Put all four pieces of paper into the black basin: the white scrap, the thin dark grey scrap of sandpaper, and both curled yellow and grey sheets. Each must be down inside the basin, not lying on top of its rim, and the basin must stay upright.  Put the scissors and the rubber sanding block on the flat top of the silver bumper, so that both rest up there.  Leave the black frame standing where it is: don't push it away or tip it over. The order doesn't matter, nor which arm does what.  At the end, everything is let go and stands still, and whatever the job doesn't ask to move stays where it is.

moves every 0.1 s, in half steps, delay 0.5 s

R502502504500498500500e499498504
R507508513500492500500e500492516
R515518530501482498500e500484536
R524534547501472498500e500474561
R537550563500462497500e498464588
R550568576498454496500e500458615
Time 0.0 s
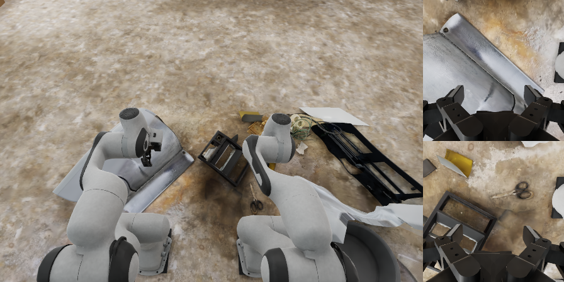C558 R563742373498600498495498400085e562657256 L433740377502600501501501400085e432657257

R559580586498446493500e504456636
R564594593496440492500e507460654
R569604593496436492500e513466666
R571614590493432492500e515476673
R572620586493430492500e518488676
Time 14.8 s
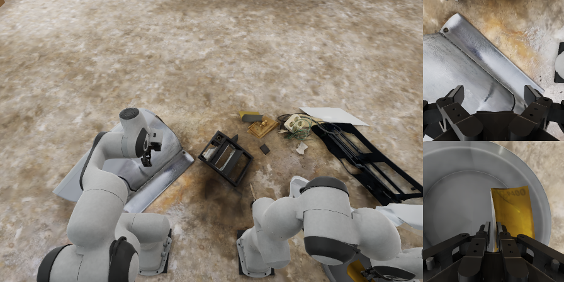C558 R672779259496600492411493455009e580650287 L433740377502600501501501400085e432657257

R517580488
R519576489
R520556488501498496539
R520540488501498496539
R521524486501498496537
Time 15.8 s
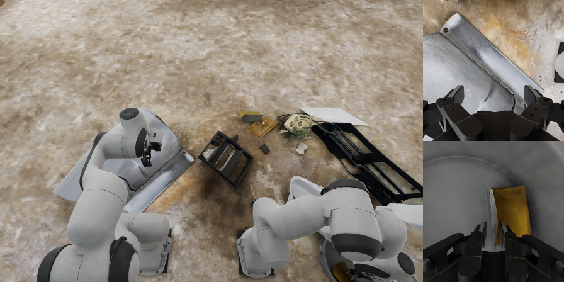C558 R671803259496600493411493455020e599657289 L433740377502600501501501400085e432657257

R507508495
R503504497
hold
hold
R497496500
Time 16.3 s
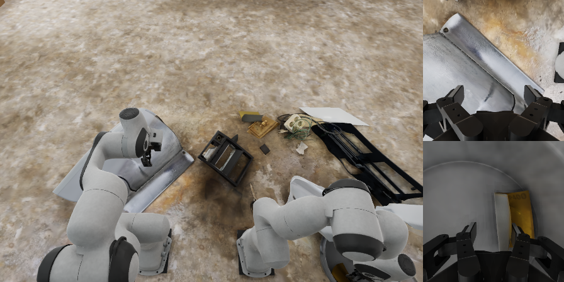C558 R674804258498600493411495455048e601658289 L433740377502600501501501400085e432657257

R497496500
R497468500
R497442500
R496412502
R491388505
R494368523502492501500
R497358542502488501500
R505360568499476502509
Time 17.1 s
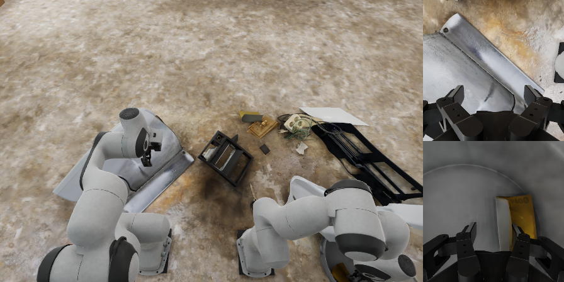C558 R675806257498600492411495454048e603659289 L433740377502600501501501400085e432657257

R511366586499468502509
R516374595497462500511
R519382597496458502505
R520384593496456502510
R520386587494454501506
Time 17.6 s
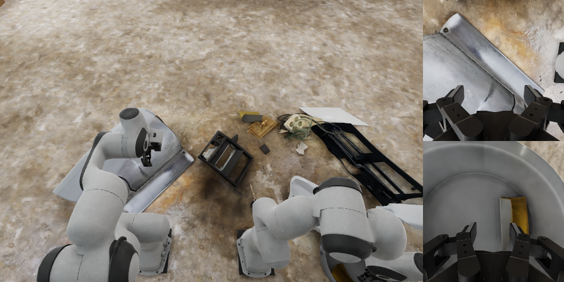C558 R678787259500600493414497449049e590653288 L433740377502600501501501400085e432657257

R521384583493454502510
R521384583493454502505
R522384582493454502511
R523386580493456502506
R523386580493456502511
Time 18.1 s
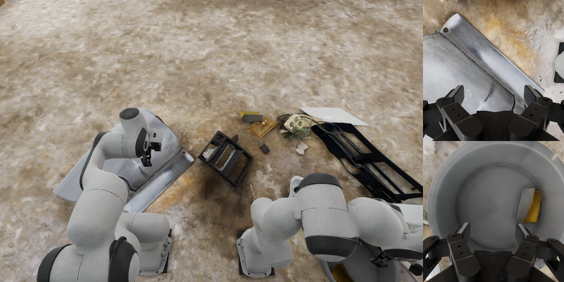C558 R685765277505600494429499429066e577649289 L433740377502600501501501400085e432657257

R525386581493456502506
R513418554493468502500
R503452528495482503500
R492482504496494505500
R488496490498498506500
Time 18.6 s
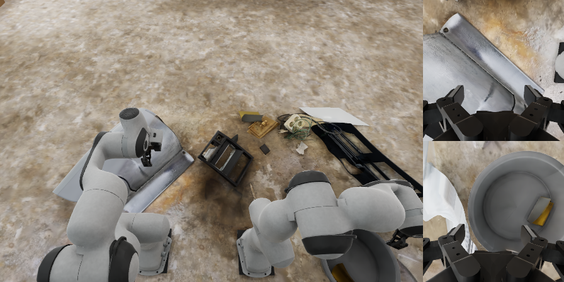C558 R692745295509599495453499412080e572649290 L433740377502600501501501400085e432657257

R488498490498500506500
R488498490498500506500
R491498492
R495496493
R498496496
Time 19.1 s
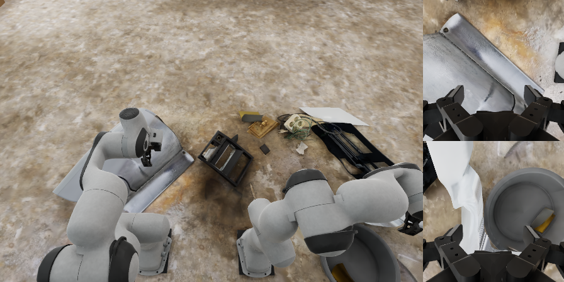C558 R696733305511599495468498405085e572649291 L433740377502600501501501400085e432657257

R500496497
hold
hold
hold
hold
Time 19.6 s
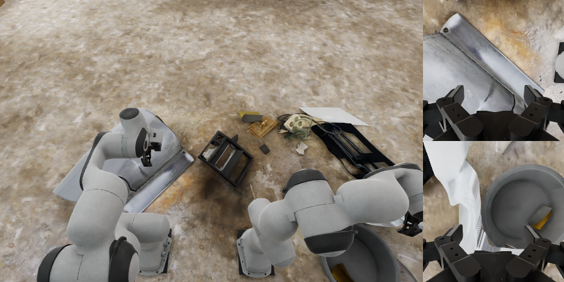C558 R695733304509599494469497405085e572649291 L433740377502600501501501400085e432657257

R506508518498494499500e506500505
R521532573495476496500e526504518
R539568659493450492500e556510542
R546614762494422488500e586520572
R537604722496438489500e578518563
R517636773498422490500e592530584
R514596681499446492500e566524561
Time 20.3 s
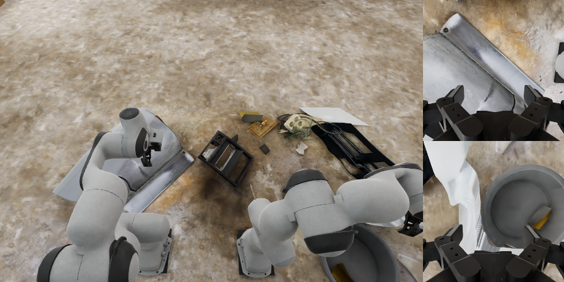C558 R695733304509599494470497405085e573649292 L433740377502600501501501400085e432657257

R486620748502424488500e572538586
R436652813506404487500e574554613
R443624754506424489500e557546595
R388650787509416492500e555560613
R427602687508444493500e540546578
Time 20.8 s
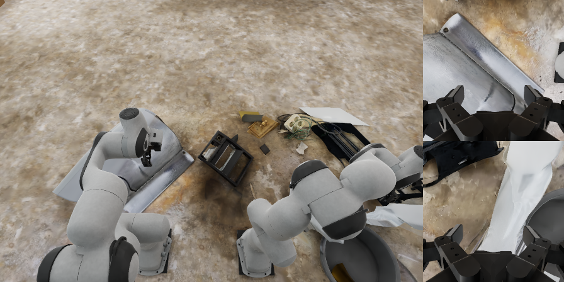C558 R697749344515599496511495401085e583652302 L433740377502600501501501400085e432657257

R388614710513434493500e533556590
R356620715515428494500e526562595
R385592666514446496500e518550576
R375590649514452498500e514550572
R413564605512466497500e510540554
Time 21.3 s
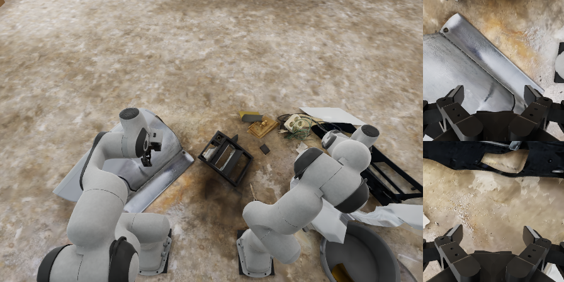C558 R682773393518598508558496419085e593659319 L433740377502600501501501400085e432657257

R455538566511478496500e509528533
R484518539510490498500
R504506521507496498500
R509500515507498498500
R507500513507500498500
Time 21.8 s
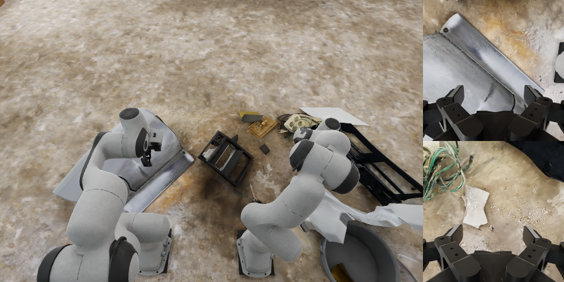C558 R657792425514597519584499446085e596667333 L433740377502600501501501400085e432657257

R503502512506500499500
R501504511
R499504507
R499504507
hold
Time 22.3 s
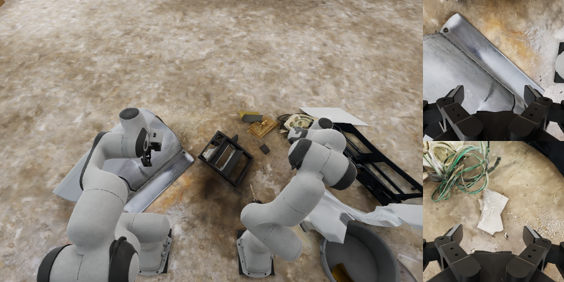C558 R653795430513597522588499452085e596670336 L433740377502600501501501400085e432657257

hold
hold
hold
hold
hold
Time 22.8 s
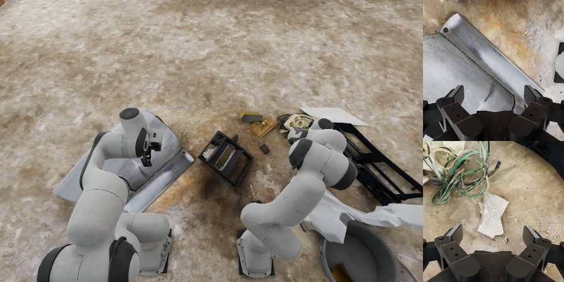C558 R653795431513596524588500452085e597670336 L433740377502600501501501400085e432657257

R500524500
R500548503
R502568507
R504582511
R509582515
R513578518
R516560518
R515544517
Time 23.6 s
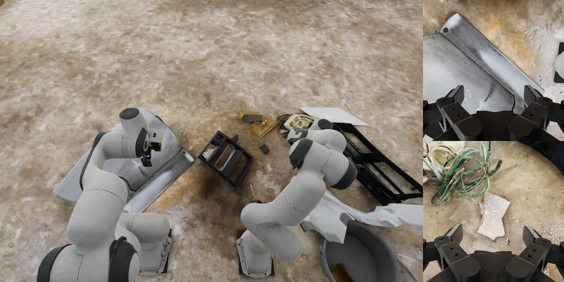C558 R653798432513596524588500452085e598672337 L433740377502600501501501400085e432657257

R513528516499500494493
R511516512499500494493
R508508509499498494487
R506502505499500494492
R506500502497498495495
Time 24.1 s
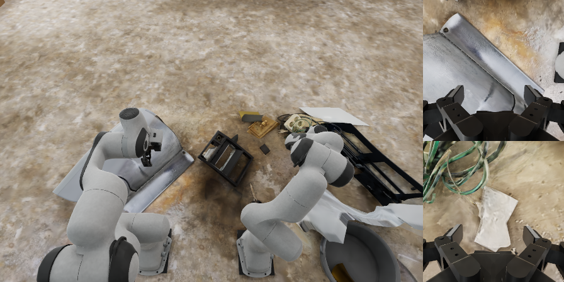C558 R653812433511596525588502452085e603680343 L433740377502600501501501400085e432657257

hold
hold
hold
hold
hold
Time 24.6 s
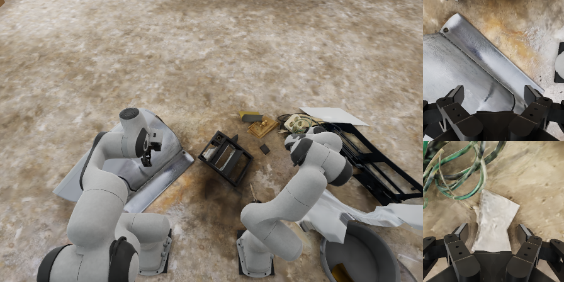C558 R654815435511596525588502452070e604683345 L433740377502600501501501400085e432657257

hold
hold
R498500499500504500460
R498500499500502500460
R497500500500502500460
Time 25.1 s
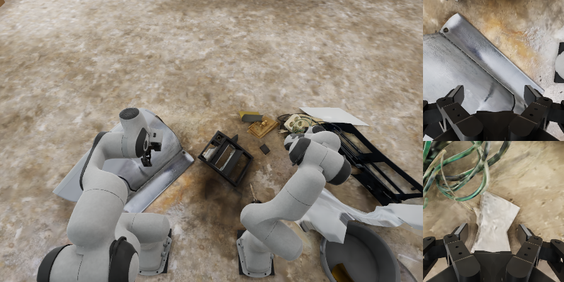C558 R654815435513596525589500454070e603683346 L433740377502600501501501400085e432657257

R494500495499500502460
R496500492499500502460
R496500492499500502460
R496500492499500502460
R496500492
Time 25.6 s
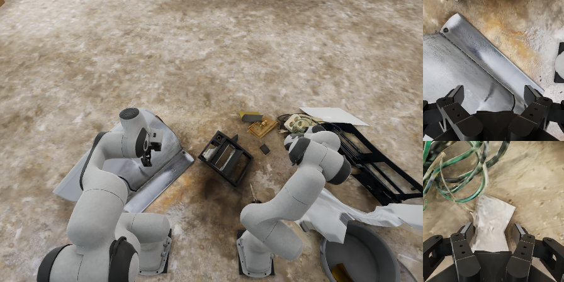C558 R655814436514596524588499452055e603683346 L433740377502600501501501400085e432657257

R496500492
R496500492
R496500492
R489490476
R480480461
R473450450
R470418448
R474372462501492498490
R480338474501484496490
R484316482498472493490
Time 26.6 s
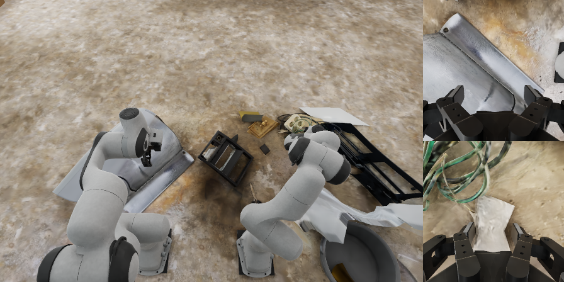C558 R654814435514596524588499452053e602682345 L433740377502600501501501400085e432657257

R487360484498476493490
R487364484498472493490
R486368486497466495490
R488354490495460493490
R491336492496458492490
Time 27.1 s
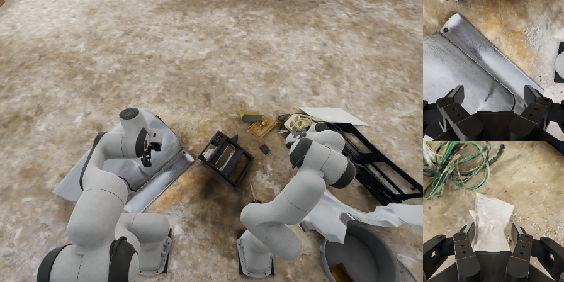C558 R652800430514596524589499455053e598672338 L433740377502600501501501400085e432657257

R491324498498458490490
R490320500499458492490
R490322502498458493490
R490376502500468497490
R491428505501478498490
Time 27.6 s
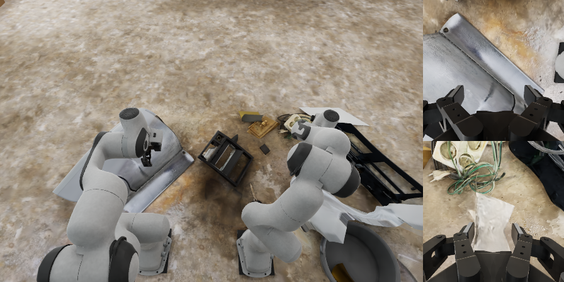C558 R652774428514596523596493472053e590661326 L433740377502600501501501400085e432657257

R492472507502486501490
R492496509502490504490
R494500511502492504490
R496498512503494503490
R496498512503494503490
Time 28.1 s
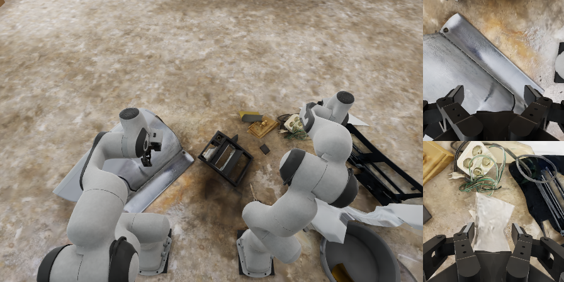C558 R652745427515596523599486492053e581654317 L433740377502600501501501400085e432657257

R498496512
R501496508
R505496507
R503498505
hold
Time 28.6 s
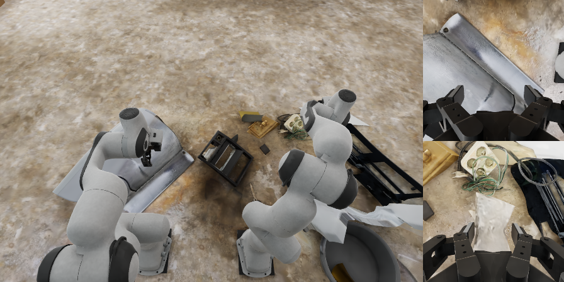C558 R651743427514596523599487496053e580653316 L433740377502600501501501400085e432657257

hold
hold
hold
hold
R515502481498504499490e499498494
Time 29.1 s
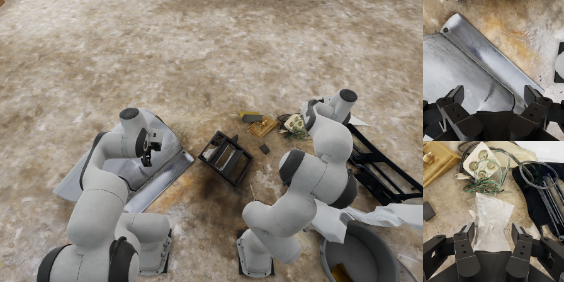C558 R651743428513596524599487498053e581654316 L433740377502600501501501400085e432657257

R559506432497508500490e499494482
R618510353494516501490e499490463
R667516260490524502490e492484440
R631514289490520502490e487484446
R627512230492524504490e470478432
R606510180495528506490e452476423
R562504244498520506490e450478437
R547506192499526507490e437476429
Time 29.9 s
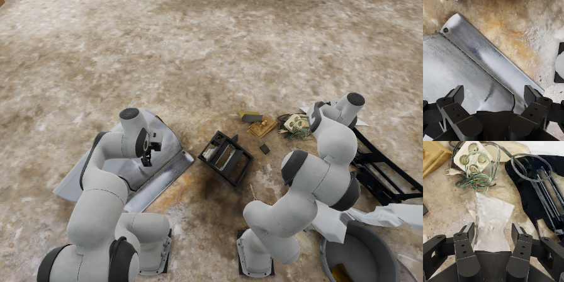C558 R661744419513596523599488493053e582654314 L433740377502600501501501400085e432657257

R506500294501516506490e443482449
R492506245505522507490e433482443
R469510209509526508490e421484439
R463508268509522505490e431486452
R442510256512524504490e421488455
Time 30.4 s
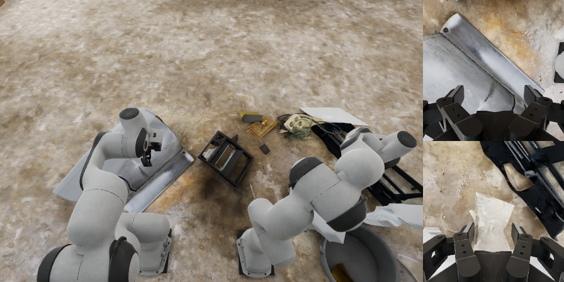C558 R691747368513598517597491477053e582651304 L433740377502600501501501400085e432657257

R422510287514522501490e418490462
R416512314514520501490e420492469
R422508363513516500490e429494476
R438502430508508499490e444496486
R457498483506502499490
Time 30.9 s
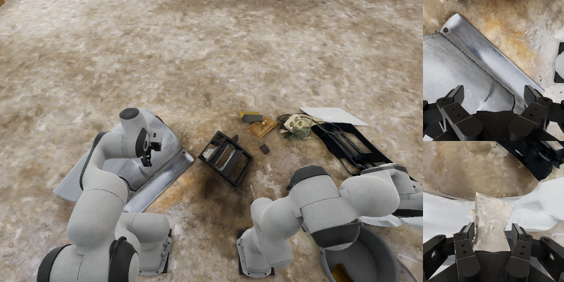C558 R695750318511598518593496462053e576649294 L433740377502600501501501400085e432657257

R468498511
R476498514
R477500510
R477500510
R479498507
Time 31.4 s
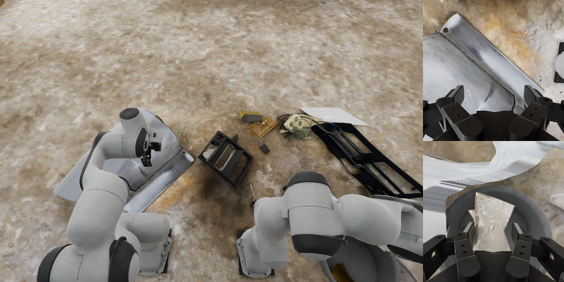C558 R687752287513596523588500452053e568648290 L433740377502600501501501400085e432657257

R483498505
R492496501
R497498497
hold
R504502498
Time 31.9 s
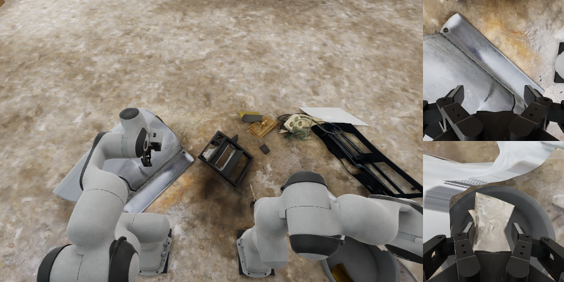C558 R685752288513596524588500452052e567648290 L433740377502600501501501400085e432657257

R503502500
R503502500
R503502500
R504502498
R504502498
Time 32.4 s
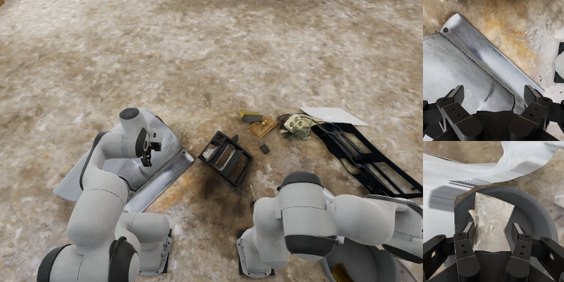C558 R683751289513596525588500452052e564648289 L433740377502600501501501400085e432657257

R504502498
R504502498
R504532498
R504562498
R504588498
R507604498
R508610496
R510608498
R511606496
R509604495497500495490
R511602493497500495490
